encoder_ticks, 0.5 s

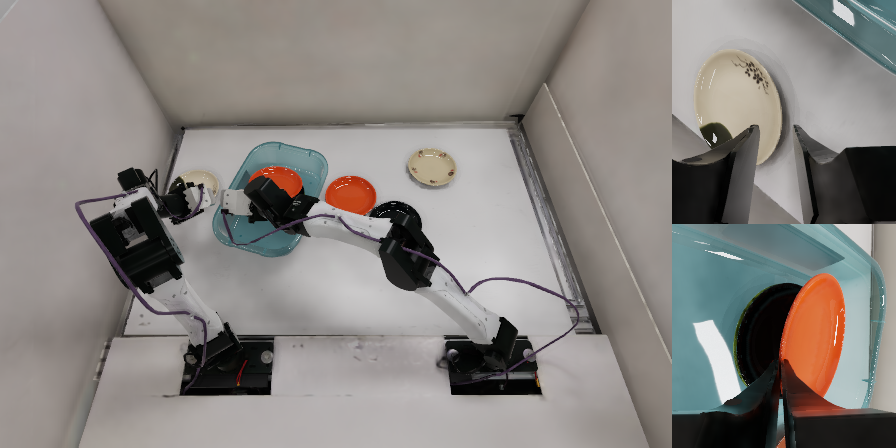R joints 60 147 131 -20 16 -45, 388 235 93, 60 52 -60, 74 -10 66, 4. L joints 32 107 68 -29 43 101, 398 450 62, 59 -43 -68, -80 -34 -49, 28. Camera -167 45 906, 51 1 -86, 0 -100 -1
2734,3721,3541,1815,2233,1541,4,2408,3265,2820,1723,2539,3195,28

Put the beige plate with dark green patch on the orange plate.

2738,3754,3518,1822,2216,1570,0,2408,3264,2820,1723,2539,3195,28
